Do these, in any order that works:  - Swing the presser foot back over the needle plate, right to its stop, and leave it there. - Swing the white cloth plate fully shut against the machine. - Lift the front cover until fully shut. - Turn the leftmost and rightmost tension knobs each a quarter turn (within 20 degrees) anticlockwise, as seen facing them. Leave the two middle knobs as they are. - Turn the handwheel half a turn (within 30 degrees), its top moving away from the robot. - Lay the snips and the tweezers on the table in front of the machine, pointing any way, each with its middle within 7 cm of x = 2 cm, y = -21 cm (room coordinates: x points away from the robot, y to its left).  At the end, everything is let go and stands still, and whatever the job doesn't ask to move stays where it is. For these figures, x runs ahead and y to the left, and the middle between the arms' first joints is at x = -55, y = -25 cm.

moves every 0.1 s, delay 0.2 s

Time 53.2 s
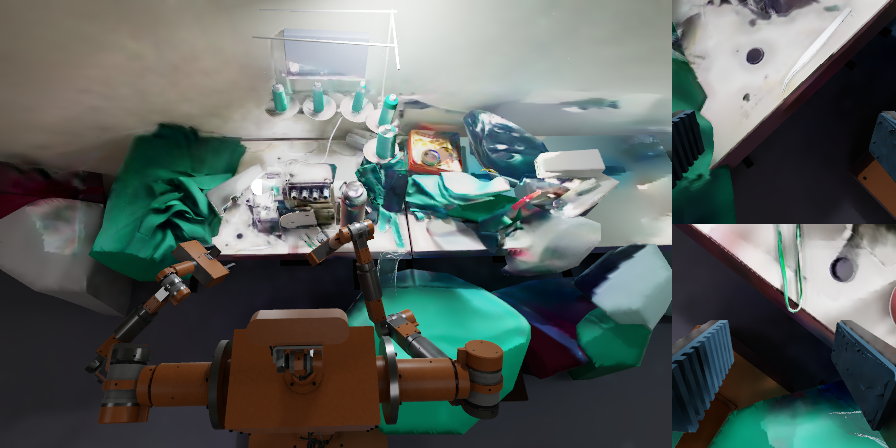C560 R497814398477593529579500562058e545795324 L408815395527581552570521431087e343790304

R550484477511509507514 L525504526484528516492
R536489483507507505511 L524506525484526515490
R522495489504504503505 L523505524486524514492
R509498496502502502500 L517503516490517510493
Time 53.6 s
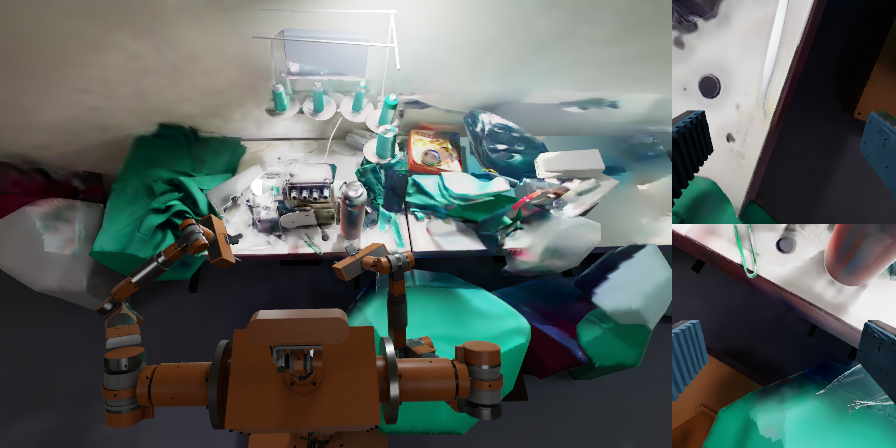C560 R518807388473585546586500551084e557806311 L417819402519596518530511405077e350774337

R504500498 L512501511494510506500
L506501505497504503500
L502500502
hold
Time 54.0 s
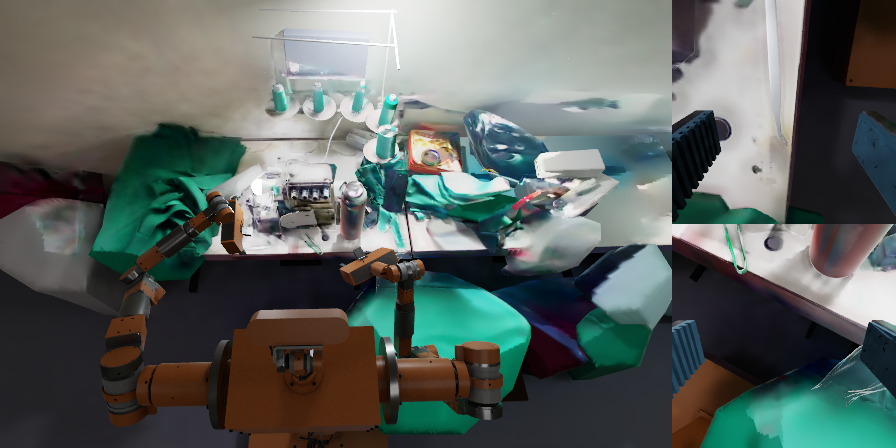C560 R522805386472582549587501549087e560808307 L423820409509600501508500400070e364765354

hold
L500503501500500500491
L500507501500499500491
L500517503500497500470
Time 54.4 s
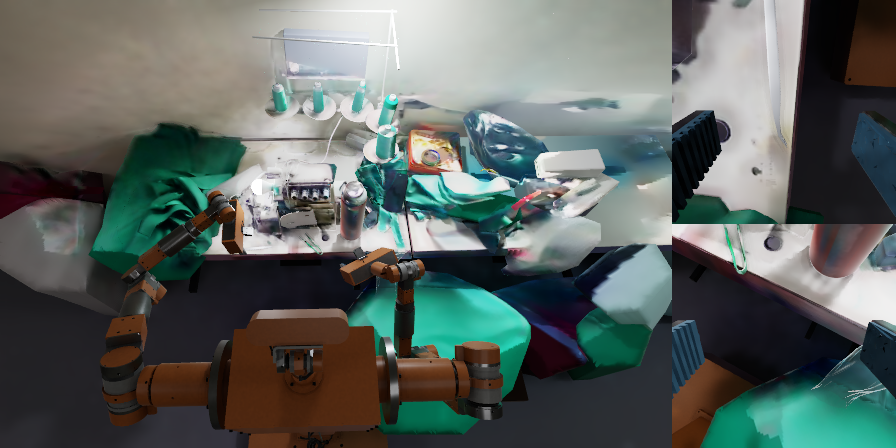C560 R522805386472582549587501549087e560808307 L423821409509600500508500400068e365765354

L499526505500496500473e509518492
L499526503500497500473e509519491
L501522501500498499484
L500514500500499500492
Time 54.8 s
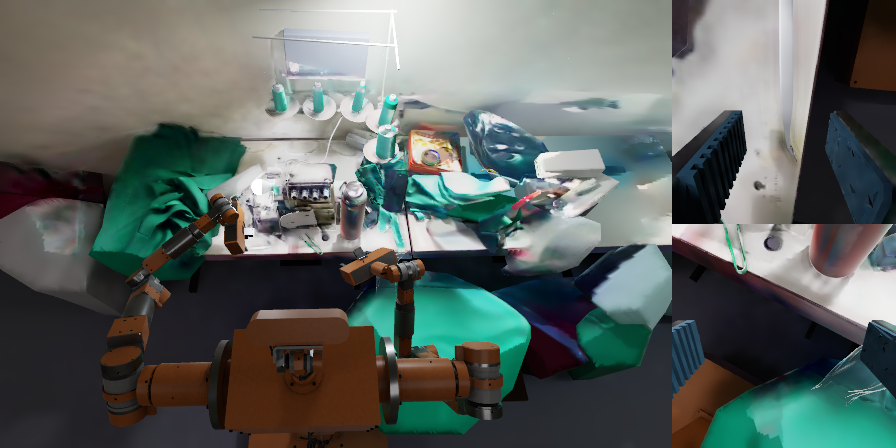C560 R522805386472582549587501549087e560808307 L423828411508600502512501401038e367768353

L500508500
L501504500
hold
hold
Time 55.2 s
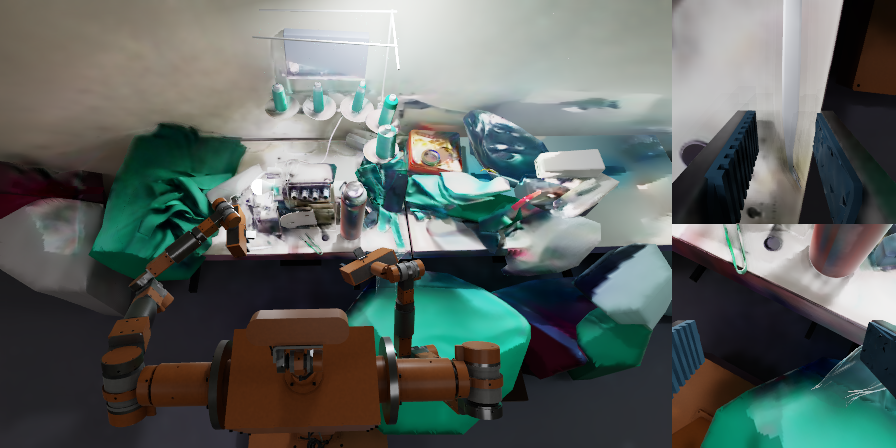C560 R522805386472582549587501549087e560808307 L423833411509600502514501401029e368771351

hold
L499501499
L499503499
L500503498499500500500
L500503499
L500503500
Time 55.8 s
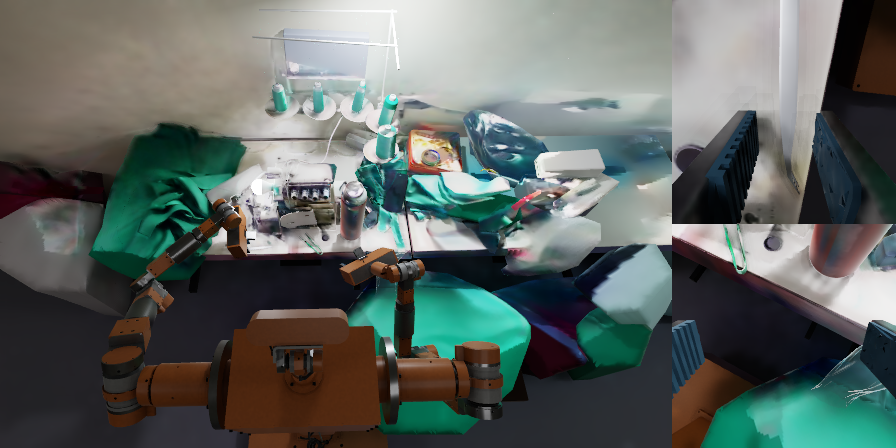C560 R522805386472582549587501549087e560808307 L423834411509600502514501401028e368772351

L500503500
L500502500e503506497
L500502500e504506496
L501503499
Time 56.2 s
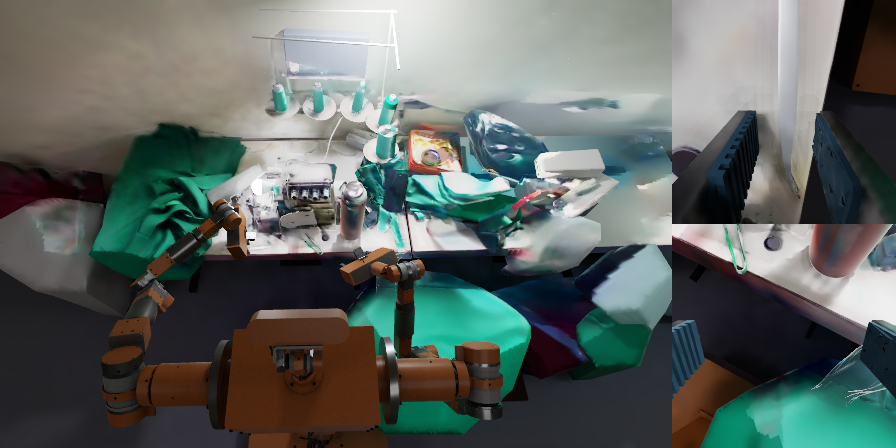C560 R522805386472582549587501549087e560808307 L423835411509600501514500401028e368772350

L500503499
L500503500
L500502500
L500502500
